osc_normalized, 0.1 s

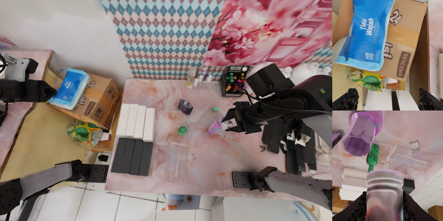R 192 -208 235, -7 40 -91, -97 -24 -3, 34. L 273 441 301, 46 -1 -89, -1 -100 0, 59. Camera 50 -2 712, 37 3 -93, 4 -100 -2

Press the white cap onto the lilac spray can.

[0.040, -0.021, 0.005, 0.029, 0.004, -0.045, 1.00, 0.000, 0.000, 0.000, 0.000, 0.000, 0.000, -0.29]
